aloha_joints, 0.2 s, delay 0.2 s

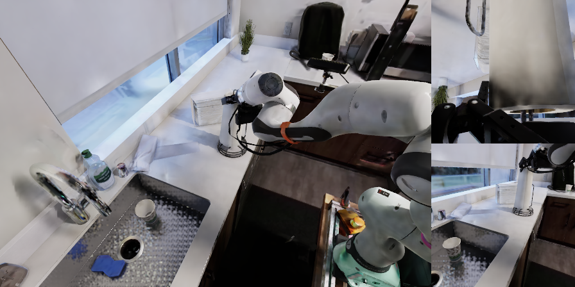R joints 67 18 -93 -122 -20 166 49, 641 -281 297, 51 -57 -64, 74 67 -1, 88. Camera 375 446 805, 31 -63 -71, -89 -45 0
[1.175, 0.314, -1.618, -2.132, -0.354, 2.899, 0.847, 1.00]

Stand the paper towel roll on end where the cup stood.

[1.141, 0.306, -1.585, -2.124, -0.356, 2.903, 0.846, 0.68]
